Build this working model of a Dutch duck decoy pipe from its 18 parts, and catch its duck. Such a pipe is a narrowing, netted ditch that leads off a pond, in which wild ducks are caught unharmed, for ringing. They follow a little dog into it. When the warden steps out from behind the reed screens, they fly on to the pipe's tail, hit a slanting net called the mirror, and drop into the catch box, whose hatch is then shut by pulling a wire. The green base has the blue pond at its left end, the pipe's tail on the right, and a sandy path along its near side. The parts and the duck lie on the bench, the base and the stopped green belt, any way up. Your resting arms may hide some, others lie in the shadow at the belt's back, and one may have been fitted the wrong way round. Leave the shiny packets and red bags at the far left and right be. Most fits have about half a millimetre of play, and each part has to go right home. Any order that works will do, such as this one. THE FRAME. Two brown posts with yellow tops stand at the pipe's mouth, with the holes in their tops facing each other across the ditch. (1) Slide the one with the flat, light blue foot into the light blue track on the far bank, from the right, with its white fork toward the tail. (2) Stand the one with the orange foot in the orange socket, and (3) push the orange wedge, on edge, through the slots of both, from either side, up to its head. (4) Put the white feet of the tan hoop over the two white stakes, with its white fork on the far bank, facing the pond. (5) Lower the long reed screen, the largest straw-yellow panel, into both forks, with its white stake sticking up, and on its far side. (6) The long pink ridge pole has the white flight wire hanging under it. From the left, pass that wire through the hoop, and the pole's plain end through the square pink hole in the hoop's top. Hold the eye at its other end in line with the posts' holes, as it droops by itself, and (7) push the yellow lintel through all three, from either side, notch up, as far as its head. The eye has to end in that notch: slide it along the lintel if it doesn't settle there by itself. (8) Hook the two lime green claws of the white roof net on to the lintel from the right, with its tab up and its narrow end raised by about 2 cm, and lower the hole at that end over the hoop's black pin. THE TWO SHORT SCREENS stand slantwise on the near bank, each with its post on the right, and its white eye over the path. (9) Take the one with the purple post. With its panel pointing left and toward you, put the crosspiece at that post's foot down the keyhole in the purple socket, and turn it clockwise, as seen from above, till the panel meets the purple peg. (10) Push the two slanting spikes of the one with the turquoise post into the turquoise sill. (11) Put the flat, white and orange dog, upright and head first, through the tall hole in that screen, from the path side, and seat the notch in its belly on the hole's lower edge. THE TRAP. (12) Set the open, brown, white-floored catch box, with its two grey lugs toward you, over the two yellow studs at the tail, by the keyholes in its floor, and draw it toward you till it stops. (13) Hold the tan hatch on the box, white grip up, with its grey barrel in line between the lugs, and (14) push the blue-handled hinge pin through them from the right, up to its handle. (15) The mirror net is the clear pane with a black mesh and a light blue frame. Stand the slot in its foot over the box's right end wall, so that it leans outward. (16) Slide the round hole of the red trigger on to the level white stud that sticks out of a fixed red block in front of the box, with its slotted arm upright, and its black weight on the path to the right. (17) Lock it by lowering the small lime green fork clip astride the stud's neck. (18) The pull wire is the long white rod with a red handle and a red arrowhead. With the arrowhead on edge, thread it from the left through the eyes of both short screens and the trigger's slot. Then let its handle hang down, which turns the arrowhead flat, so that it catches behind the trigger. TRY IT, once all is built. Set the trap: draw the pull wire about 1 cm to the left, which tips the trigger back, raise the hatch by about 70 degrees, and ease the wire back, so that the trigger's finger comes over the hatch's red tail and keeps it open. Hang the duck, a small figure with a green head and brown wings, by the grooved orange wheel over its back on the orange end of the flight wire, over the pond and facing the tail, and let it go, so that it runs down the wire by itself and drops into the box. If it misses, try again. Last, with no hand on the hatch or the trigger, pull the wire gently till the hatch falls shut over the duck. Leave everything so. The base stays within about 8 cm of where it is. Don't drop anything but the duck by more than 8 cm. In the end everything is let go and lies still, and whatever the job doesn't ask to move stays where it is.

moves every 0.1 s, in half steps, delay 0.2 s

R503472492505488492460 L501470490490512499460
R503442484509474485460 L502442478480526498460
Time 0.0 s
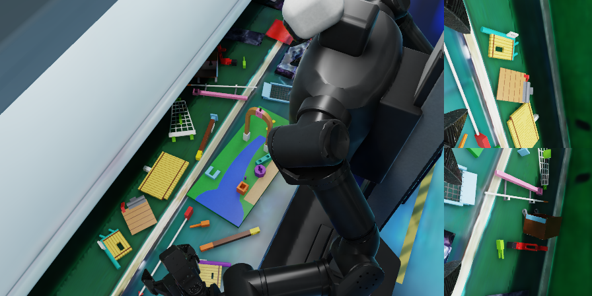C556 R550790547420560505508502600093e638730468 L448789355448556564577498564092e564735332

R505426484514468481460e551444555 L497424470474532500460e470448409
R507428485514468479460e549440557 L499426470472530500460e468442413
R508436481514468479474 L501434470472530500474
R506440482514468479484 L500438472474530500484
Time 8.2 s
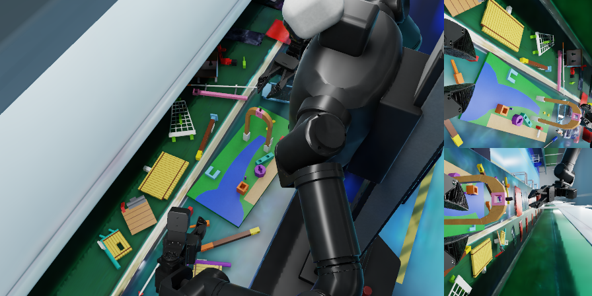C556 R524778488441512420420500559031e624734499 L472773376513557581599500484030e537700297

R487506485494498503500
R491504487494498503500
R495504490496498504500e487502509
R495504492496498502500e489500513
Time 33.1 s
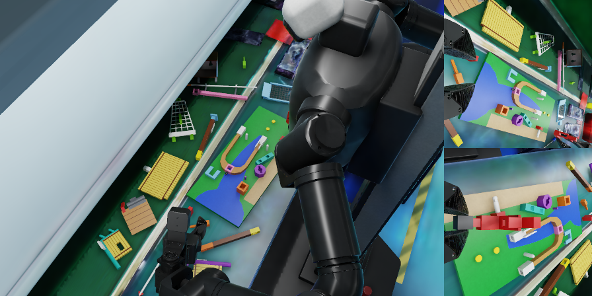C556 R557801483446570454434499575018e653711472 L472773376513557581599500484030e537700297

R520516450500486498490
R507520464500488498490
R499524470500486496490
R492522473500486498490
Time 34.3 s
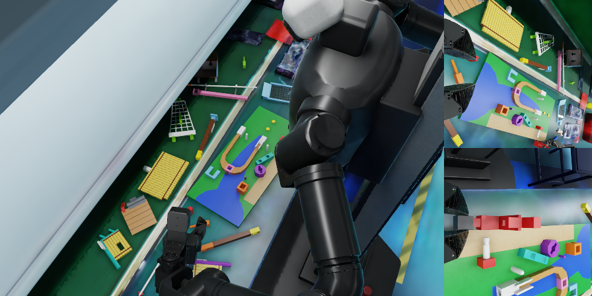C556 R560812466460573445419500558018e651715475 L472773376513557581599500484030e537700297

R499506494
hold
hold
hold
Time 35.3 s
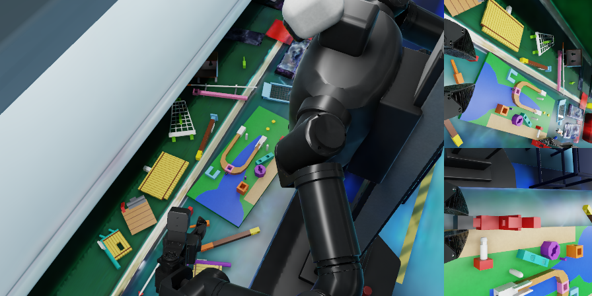C556 R559814465462574444417500556018e649717476 L472773376513557581599500484030e537700297

R492504505
R496502502
hold
hold
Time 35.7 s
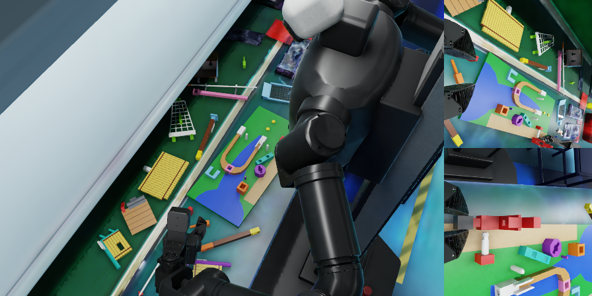C556 R558814466463574444417500556018e648718477 L472773376513557581599500484030e537700297

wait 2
R498500500
R494500503
R489500507
R487500509
R485500509
R485500511
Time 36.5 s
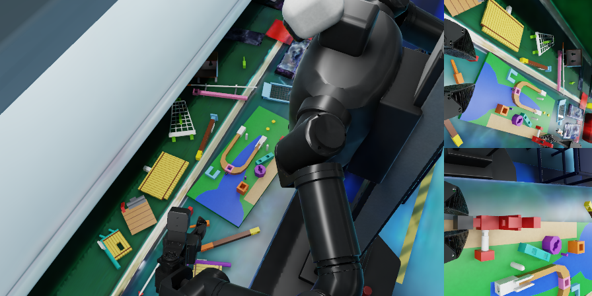C556 R556814467463574444417500556018e647719478 L472773376513557581599500484030e537700297

R481500512
R477500516
R481500512
R492500505
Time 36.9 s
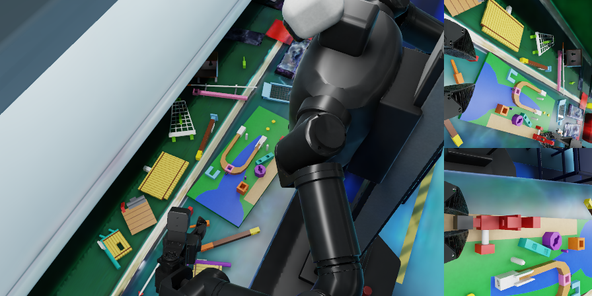C556 R554814469463574443417501556018e646721479 L472773376513557581599500484030e537700297

R492498505
R492500505
R492500505
R492500505
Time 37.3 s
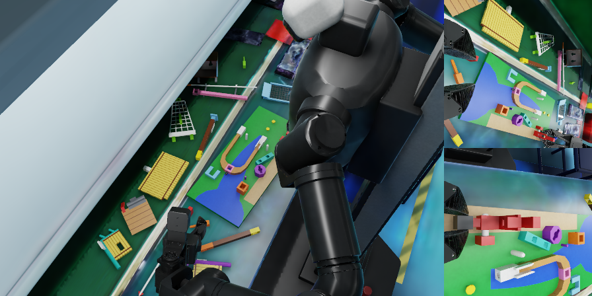C556 R552814470462574444417500556018e645722480 L472773376513557581599500484030e537700297

R492500505
R492500505
R496500504
R496500504
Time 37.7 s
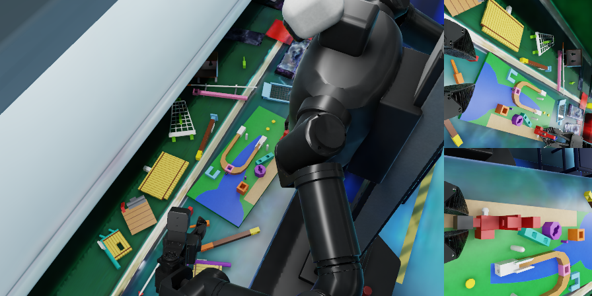C556 R550814471463574444417500556018e644723481 L472773376513557581599500484030e537700297

R496500504
R496500504
R496500504
R496500504
R496500502
R496500502
R496500504
R496500504
R496500502
R496500502
R496500504
R498500502500500502514
R500500500500500500509
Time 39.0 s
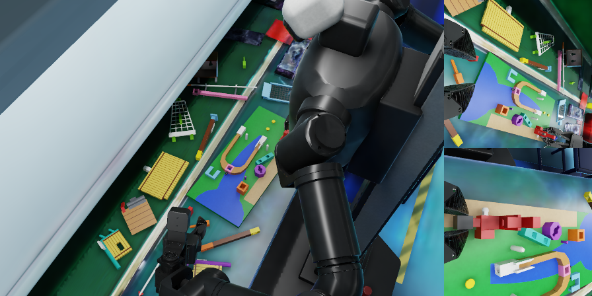C556 R550815471463574443417501555018e643724481 L472773376513557581599500484030e537700297

R500500500500500500507
hold
hold
hold
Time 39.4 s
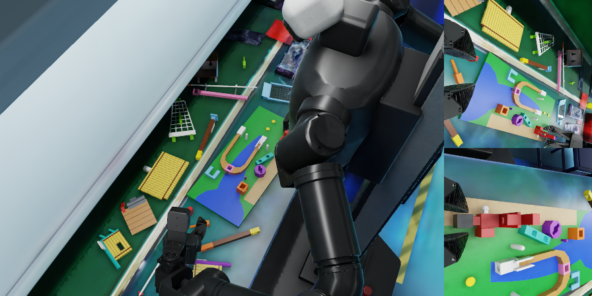C556 R550814471462573443417500556025e644723481 L472773376513557581599500484030e537700297

R509486511
R518470522
R519462532
R521464530
R512478519
R505494508
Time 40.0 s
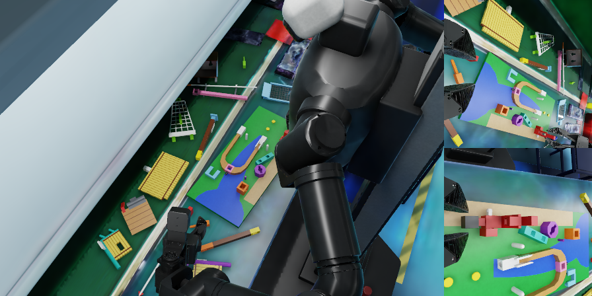C556 R553809475463573443417501555026e646720482 L472773376513557581599500484030e537700297

hold
hold
R490490527514496499500
R479482554526492498500
R475478552524492500500
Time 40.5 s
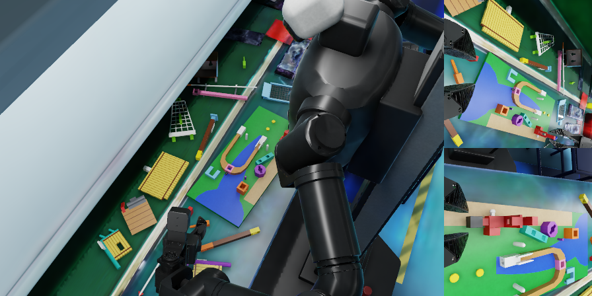C556 R554807478463574444417500555026e647719483 L472773376513557581599500484030e537700297

R473482552524494500500
R470484562528492500500
R471482558526492502500
R471484558524494500500
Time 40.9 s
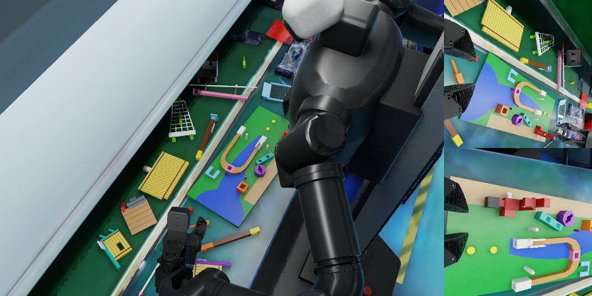C556 R549804488467584457414492550026e646719487 L472773376513557581599500484030e537700297

R468486561526492500500
R467486559526492502500
R467490559524492500500
R466492563526492500500
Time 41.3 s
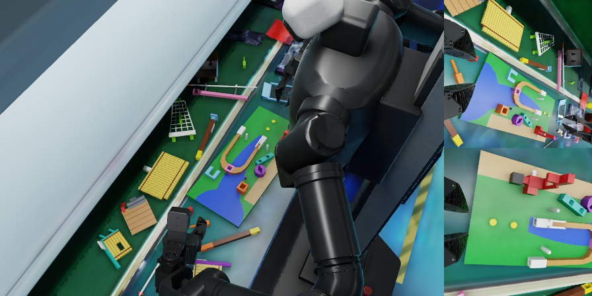C556 R544801501468590471412483543026e643720494 L472773376513557581599500484030e537700297

R464490563526492500500
R467494561524494500500
R464496565524492500500
R466498565526492500500
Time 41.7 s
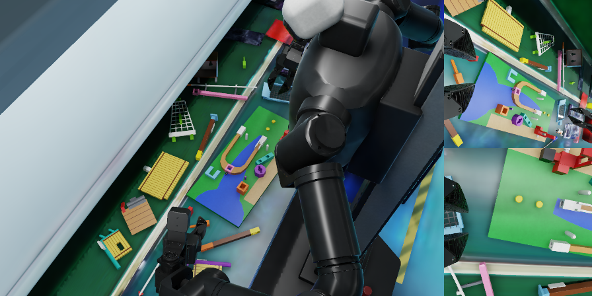C556 R537800513470594486409476535026e638721500 L472773376513557581599500484030e537700297

R464498567526494500500e472510526
R464500565524494500500
R464500567526492502500
R464502567526492502500
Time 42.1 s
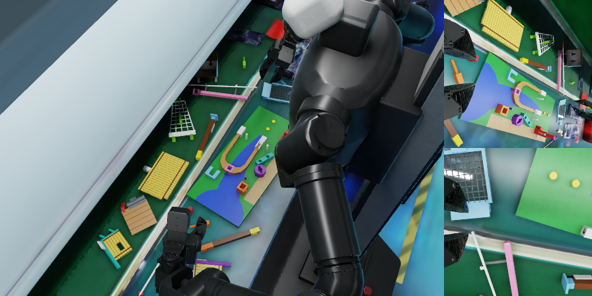C556 R531799527470595502408471526026e633722507 L472773376513557581599500484030e537700297

R466504565524492500500
R464504565526492500500
R464504567526494500500
R466508563524494500500
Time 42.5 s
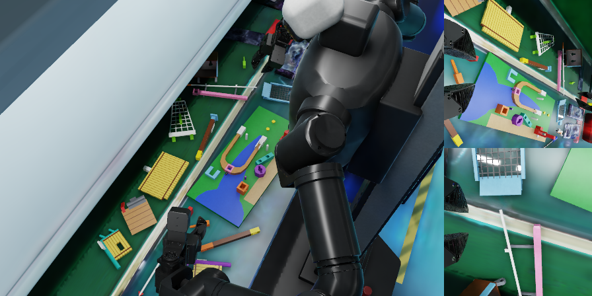C556 R524800541469593518407466515026e627723512 L472773376513557581599500484030e537700297

R471508558522494502500
R481506536516496501500
R485506529512496499500
R483506531512496501500
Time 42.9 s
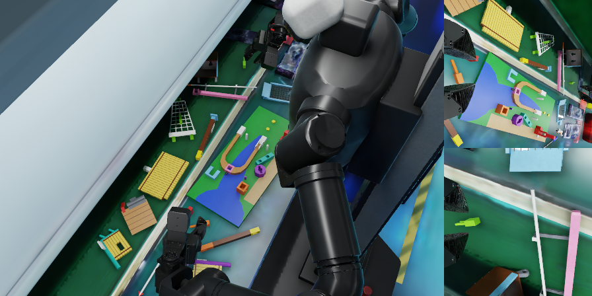C556 R518801553467589531407464505026e621724515 L472773376513557581599500484030e537700297

R485504531512496501500
R490506523510498501500
R490504517508498501500
R493504513506498501500
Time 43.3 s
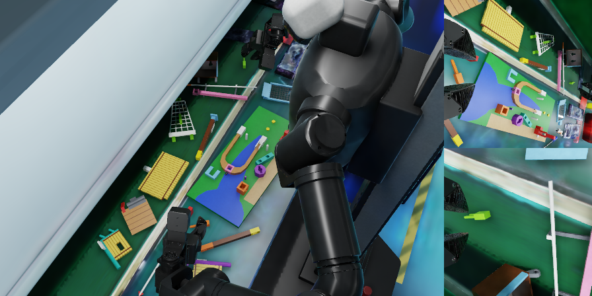C556 R515802559466586538407463500026e619725516 L472773376513557581599500484030e537700297

R493502511
R495504510504498498500
R495502512506498501500
R495502510
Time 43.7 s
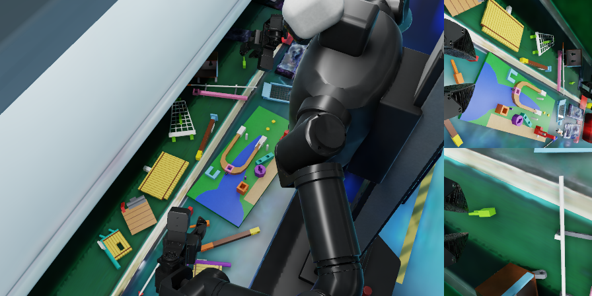C556 R514803562466585541407463498026e618725517 L472773376513557581599500484030e537700297

R495504510504500500500
R495502506
hold
hold
